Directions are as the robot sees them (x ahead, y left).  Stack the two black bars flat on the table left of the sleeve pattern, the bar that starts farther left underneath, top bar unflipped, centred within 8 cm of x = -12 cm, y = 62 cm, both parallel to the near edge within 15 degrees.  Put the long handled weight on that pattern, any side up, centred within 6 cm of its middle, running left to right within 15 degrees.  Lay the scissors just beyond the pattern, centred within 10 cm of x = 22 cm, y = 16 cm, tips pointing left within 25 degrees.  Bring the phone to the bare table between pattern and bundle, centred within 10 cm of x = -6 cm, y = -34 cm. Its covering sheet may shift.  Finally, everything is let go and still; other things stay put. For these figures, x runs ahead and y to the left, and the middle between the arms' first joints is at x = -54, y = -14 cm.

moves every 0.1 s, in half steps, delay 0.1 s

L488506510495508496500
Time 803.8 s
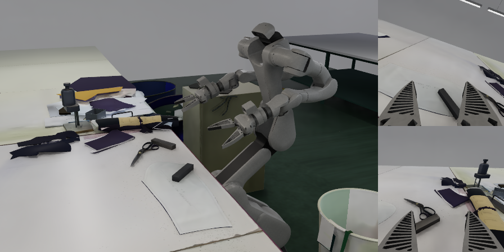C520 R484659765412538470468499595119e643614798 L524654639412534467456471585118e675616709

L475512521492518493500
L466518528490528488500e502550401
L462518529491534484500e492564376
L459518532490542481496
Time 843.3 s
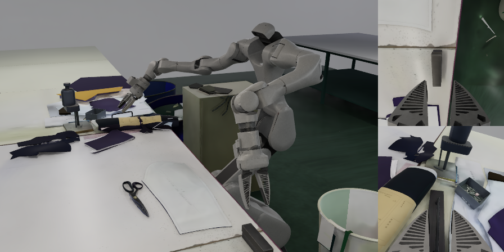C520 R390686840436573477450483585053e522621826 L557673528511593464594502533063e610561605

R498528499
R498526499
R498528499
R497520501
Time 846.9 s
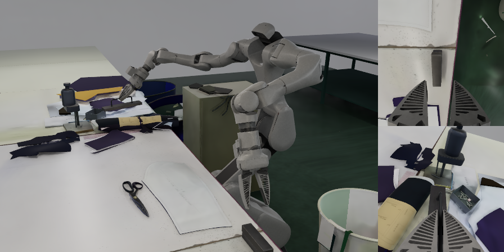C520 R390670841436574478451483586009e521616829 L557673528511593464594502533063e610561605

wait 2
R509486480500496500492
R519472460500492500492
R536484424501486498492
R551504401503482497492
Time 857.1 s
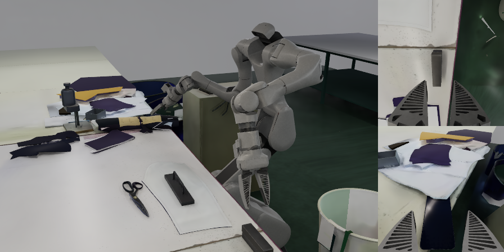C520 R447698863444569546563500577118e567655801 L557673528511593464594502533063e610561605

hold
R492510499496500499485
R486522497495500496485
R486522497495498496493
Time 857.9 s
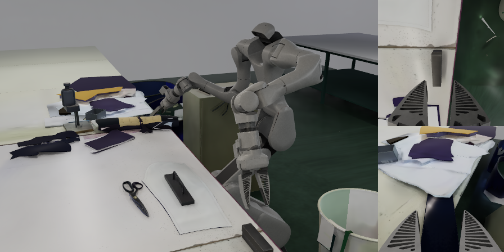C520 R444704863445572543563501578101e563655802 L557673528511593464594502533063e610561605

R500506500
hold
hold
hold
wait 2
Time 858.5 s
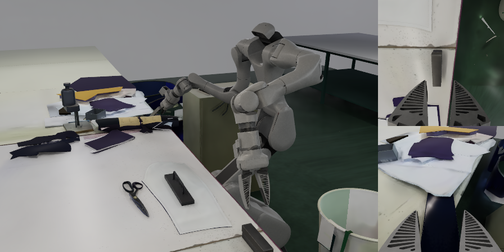C520 R444705863445572543563501578101e563655801 L557673528511593464594502533063e610561605

hold
hold
R500502500
R500504500
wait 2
R500500500501500498490
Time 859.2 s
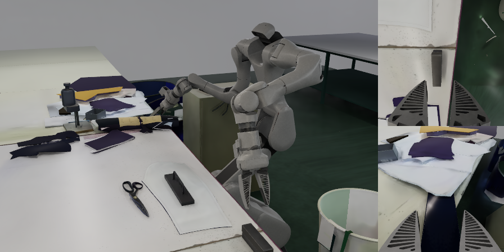C520 R444705863445572543563501578101e563655801 L557673528511593464594502533063e610561605

R500500500501500498490
R500500500500500500481
R500500500500500500481
R500500500500500500481
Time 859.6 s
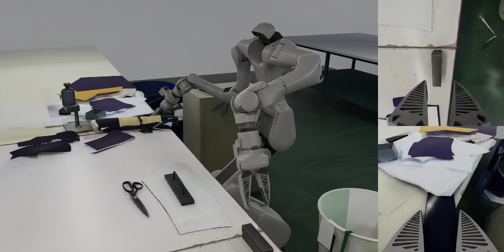C520 R444705863446572543563501578083e563655801 L557673528511593464594502533063e610561605

R501500503500500500481
R501500503500500500490
R502500501500500500490
R502500501500500500490
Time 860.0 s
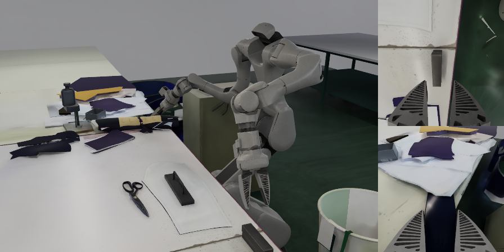C520 R444705863445572543563501578074e562655801 L557673528511593464594502533063e610561605

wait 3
R503492499496498494490
R505486498491496488490
R500480494490496488490
R496478492491496490490
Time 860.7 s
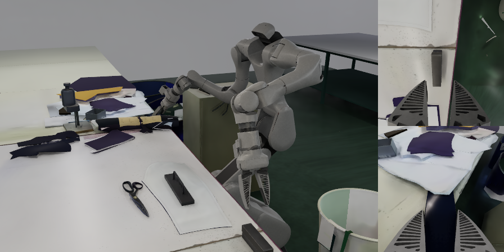C520 R446704863449576540562500579074e558654802 L557673528511593464594502533063e610561605

R502478490492490493490
R507482486494486493490
R521488489499482497490
R535496492503478499490
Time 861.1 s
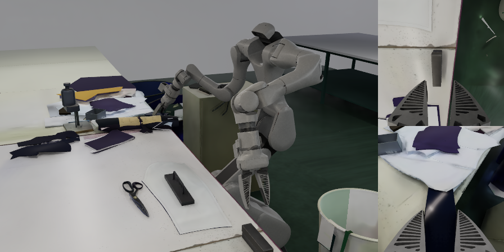C520 R447701861450581532556502583074e554652806 L557673528511593464594502533063e610561605

R541498487501476498490
R541498487501476498490e588478579
R533484491506478507490e608468582
R529474498509478512490
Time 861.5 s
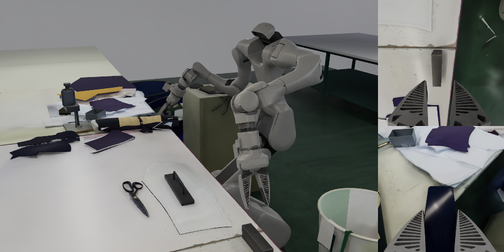C520 R454699857445580523541502591074e568649818 L557673528511593464594502533063e610561605

R520462492509478516490
R511450493508480518490
R489440477505480510490e543456552
R473436469503482503490e493454559
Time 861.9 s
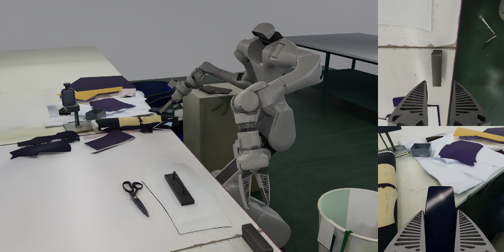C520 R456692855434573518528502596074e586644827 L557673528511593464594502533063e610561605

R463436467503482503490
R467446473501486503490
R483472483500492500490
R491486495e495482519
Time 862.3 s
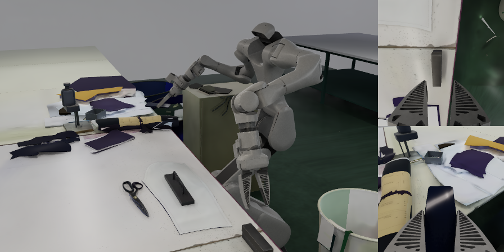C520 R451681849432572511516501599074e583636837 L557673528511593464594502533063e610561605

R496494499e503484516
R497496501
R496496499
R496496499
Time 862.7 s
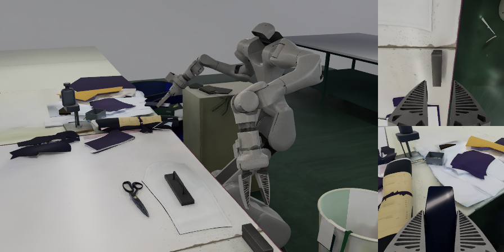C520 R451680849432572511516500599074e583635839 L557673528511593464594502533063e610561605

R496496499
R496496499
hold
hold
hold
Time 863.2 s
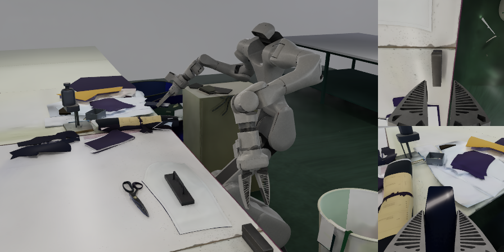C520 R450680848431572510516501599074e583635839 L557673528511593464594502533063e610561605

hold
R502498471500494500490
R505498440500488500490
R511502400501482498490
R518504381501478498490e513482516
R518502364501474498490e511476521
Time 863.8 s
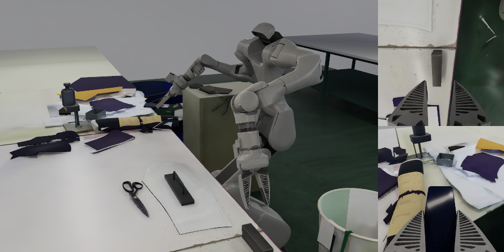C520 R451679834430572504507501600074e583635839 L557673528511593464594502533063e610561605

R519502362501472498490
R517500355501472498490
R514498356500472500490
R511492353501472503490
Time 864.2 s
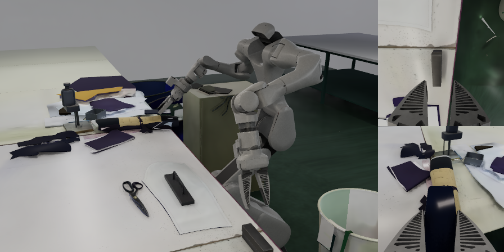C520 R454679806432573491488501599074e582632841 L557673528511593464594502533063e610561605

R510492355501472503490e454494509
R509498354499472502490e446492508
R509506359502472501490
R508520360501474503490
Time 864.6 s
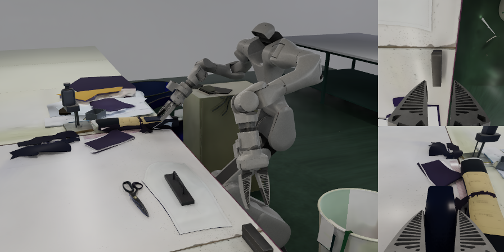C520 R458681777435573478469501595074e574632841 L557673528511593464594502533063e610561605

R503526363501474504490
R500540379501478504490
R492546393501480504490
R489552430499488504490
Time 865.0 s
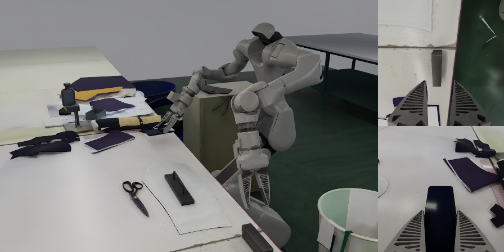C520 R461689752440573468454501589074e564634838 L557673528511593464594502533063e610561605

R485554465499494504490
R494550487
R497536497
R498522499
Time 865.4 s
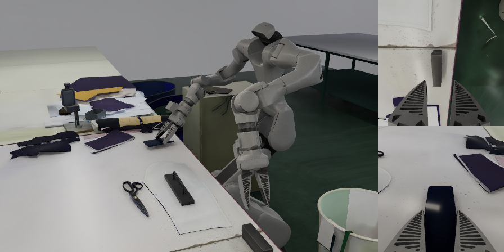C520 R460701743441572464448501586074e562637835 L557673528511593464594502533063e610561605

R501518498
R503510499500500500531
R503504499500500500531
R503502499500500500521
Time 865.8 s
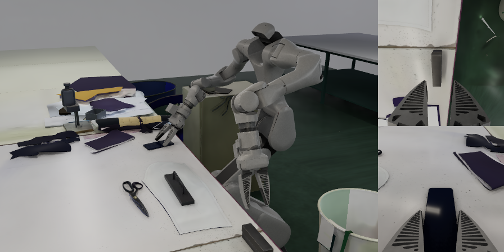C520 R460703743441572464449501586092e563638835 L557673528511593464594502533063e610561605

hold
hold
hold
hold
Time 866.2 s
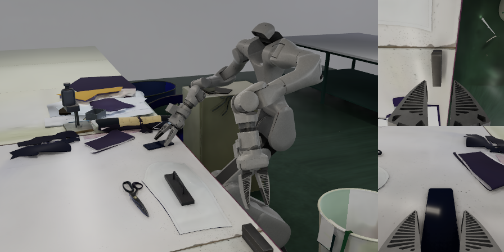C520 R459703743441572464449501586103e563638835 L557673528511593464594502533063e610561605

hold
R502476501
R502448501
R514420509
R526406516
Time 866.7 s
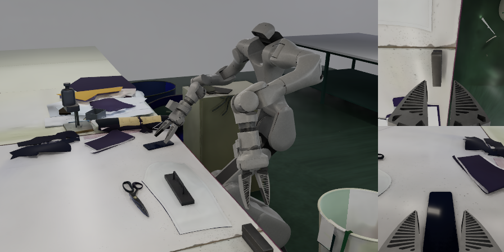C520 R460696743441572464449502586103e562637835 L557673528511593464594502533063e610561605

R548418526
R562432533
R564454530
R555470524
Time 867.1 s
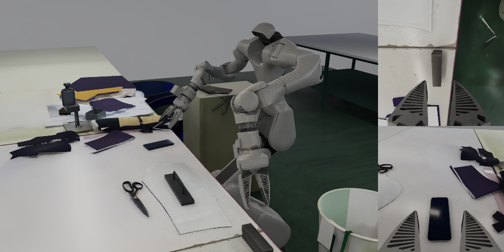C520 R466679748440571464449501586103e564633839 L557673528511593464594502533063e610561605

R532488512
R516502504
R506502500
R506502500
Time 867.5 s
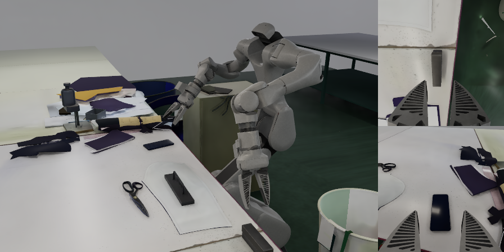C520 R472675751440572464449501586103e568631842 L557673528511593464594502533063e610561605

R504502501
hold
hold
hold
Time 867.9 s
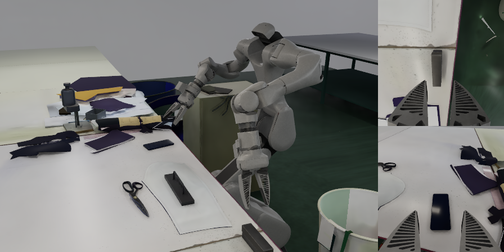C520 R472675751441572464449501586103e568631842 L557673528511593464594502533063e610561605

hold
hold
hold
hold
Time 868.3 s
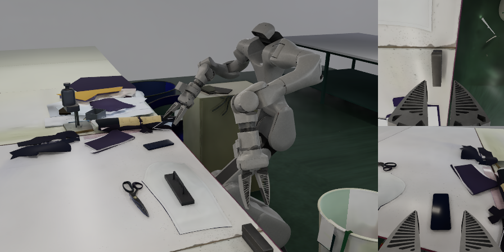C520 R472675751441572464449501586103e568631842 L557673528511593464594502533063e610561605

hold
hold
hold
hold
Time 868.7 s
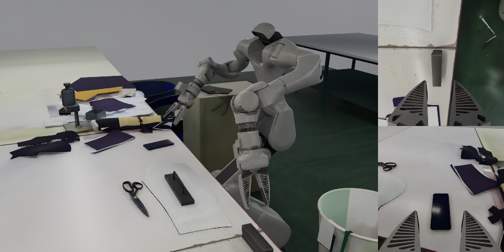C520 R472675751441572464449501586103e568631842 L557673528511593464594502533063e610561605

hold
hold
hold
hold
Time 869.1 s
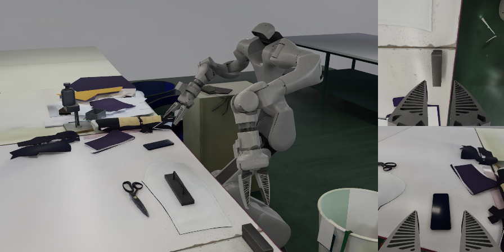C520 R472675751441572464449501586103e568631842 L557673528511593464594502533063e610561605

done
